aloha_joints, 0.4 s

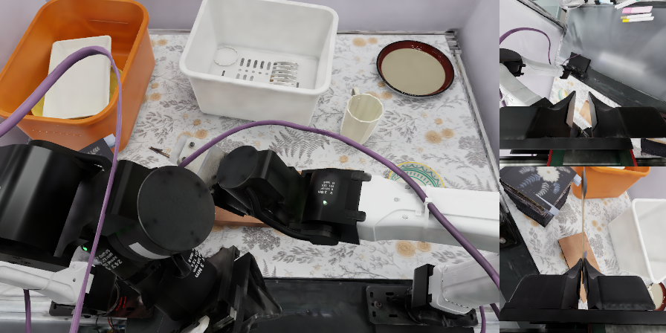R joints 76 82 64 -15 20 -11, 165 76 216, 54 67 -51, 84 -40 36, 3. L joints -95 69 93 -63 24 62, -69 4 360, -46 -66 -59, -36 75 -56, 26. Camera -118 8 775, 48 2 -88, 3 -100 -1
[-1.663, 1.212, 1.622, -1.103, 0.419, 1.087, 0.28, 1.318, 1.426, 1.111, -0.262, 0.357, -0.190, 0.03]

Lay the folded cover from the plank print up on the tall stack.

[-1.663, 1.212, 1.622, -1.103, 0.419, 1.087, 0.28, 1.124, 1.639, 1.524, -0.421, -0.182, 0.420, 0.00]
